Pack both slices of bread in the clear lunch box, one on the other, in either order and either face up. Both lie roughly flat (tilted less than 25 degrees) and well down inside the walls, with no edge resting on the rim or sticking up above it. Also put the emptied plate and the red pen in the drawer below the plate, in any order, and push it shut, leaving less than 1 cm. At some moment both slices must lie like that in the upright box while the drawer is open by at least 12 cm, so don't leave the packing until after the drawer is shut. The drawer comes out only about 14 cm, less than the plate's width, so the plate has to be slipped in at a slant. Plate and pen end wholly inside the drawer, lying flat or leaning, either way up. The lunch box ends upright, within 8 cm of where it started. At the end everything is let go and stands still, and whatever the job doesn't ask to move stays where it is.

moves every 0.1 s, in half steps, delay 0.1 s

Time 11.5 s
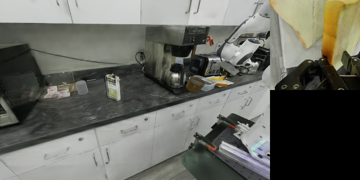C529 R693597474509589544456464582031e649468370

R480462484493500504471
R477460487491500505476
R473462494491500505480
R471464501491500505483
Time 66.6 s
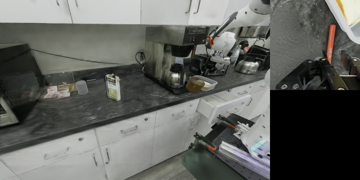C529 R651594478481598509404479519031e643469372

hold
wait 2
R492518507495500504496
R484534509492500507500
R479544513491500509500
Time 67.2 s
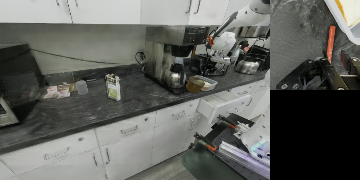C529 R651594477480598508404479519029e643469372

R480546521491502509500
R481544525494502508500
R484540528498502507500
R487536525500502506500
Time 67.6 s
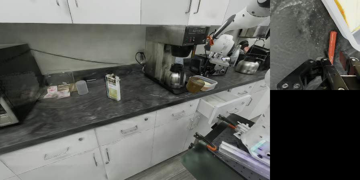C529 R650598476479598504404479519027e643471375

R489532525500502506500
R490530527502502506500
R490530528502502506500
R490528528504500505500
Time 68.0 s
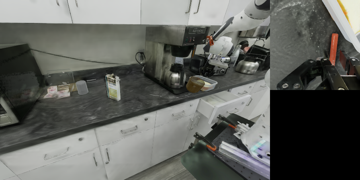C529 R649602476478598502405478520027e643473377

R492528528504500505500
R492524528504500505500
R493520530506500504500
R493516530506500504500
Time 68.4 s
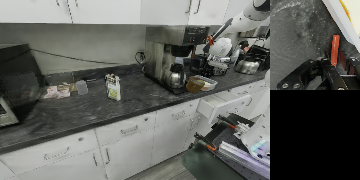C529 R649604475478597502405478521027e643473378

R493514530506500504500
R493514530506500504500
R493514530506500504500
R496514525
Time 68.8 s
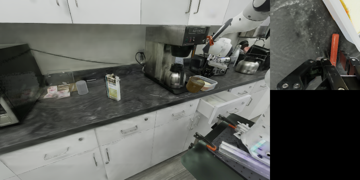C529 R649604476477597503405477521027e643474378

R499512517
R501508510
R500500500
R500500500
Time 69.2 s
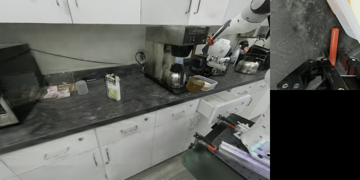C529 R648605479476597504405476521027e644476380

hold
hold
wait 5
R501506496499500498473
R500510494499500498473
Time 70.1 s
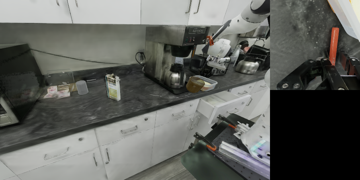C529 R648605479476597504405475520025e644476380

R500508494499500498477
R498502494499500498487
R508478497499500498489
R517456501499500498489
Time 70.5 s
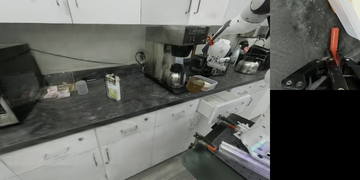C529 R649606479476597504405476520011e644476380

R539418489499504496489
R559384474496508495490
R573376442494512494490
R582380418491516491490
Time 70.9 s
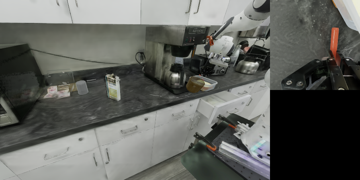C529 R654598480477597506405476522011e644473377

R573412398490520489490
R563444386488522489490
R553466381488522489490
R549480381490522489490
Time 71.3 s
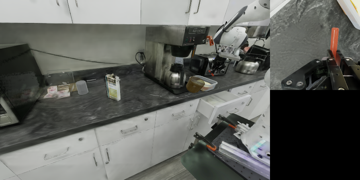C529 R666586471481598506407480530011e645466367

R549486382492522488490
R549488387493524485490
R537488408494518489490
R536488410494518489490
